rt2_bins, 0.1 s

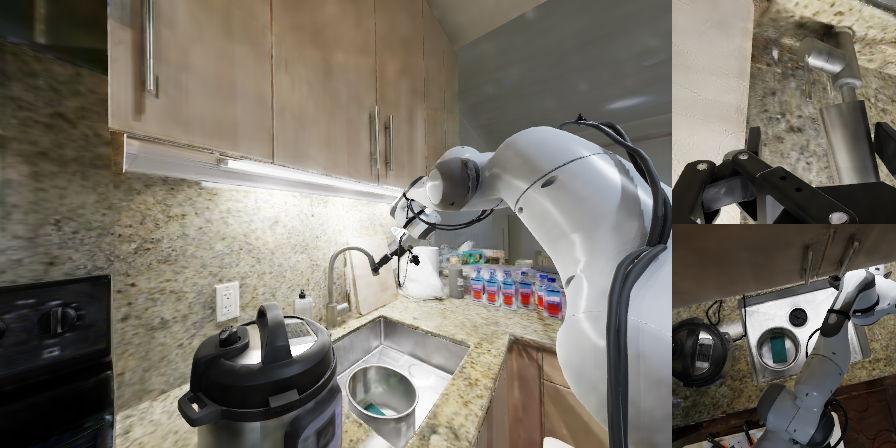R 647 -483 243, 67 27 -70, -38 93 -1, 75. Camera 117 321 436, 69 -73 1, -73 -69 -2

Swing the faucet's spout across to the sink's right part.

0 119 127 128 128 128 128 0
